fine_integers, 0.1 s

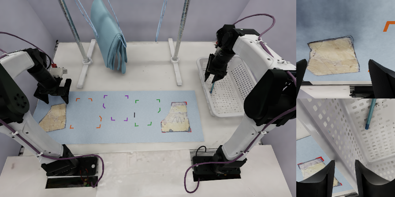R 379 -314 122, 15 -8 -99, -32 -95 3, 30. L 295 435 50, -8 2 -100, -2 -100 -1, 90. Camera -10 7 692, 44 -3 -90, -1 -100 3
37927,-31435,12154,30333,-4991,2450,2976,29548,43549,5035,-31246,365,1195,9036

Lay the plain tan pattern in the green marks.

41036,-34938,14113,29823,-5303,4798,2988,30003,44301,5853,-31388,-854,-2,9086
